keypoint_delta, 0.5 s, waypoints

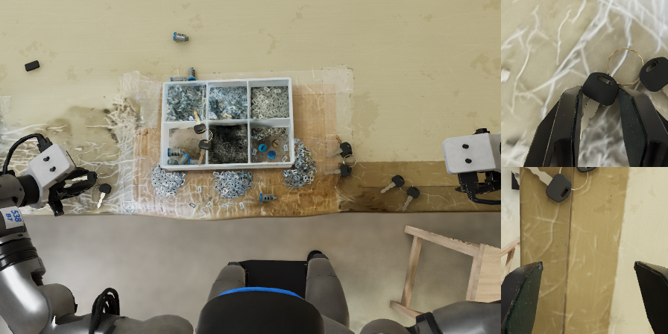R 303 622 124, -28 96 -4, -7 2 100, 55. L -342 679 127, 47 82 32, 58 -1 -82, 22. Camera 690, -5 98 21, 100 5 0

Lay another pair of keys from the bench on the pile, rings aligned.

R500500500 L552442511492503503520503470
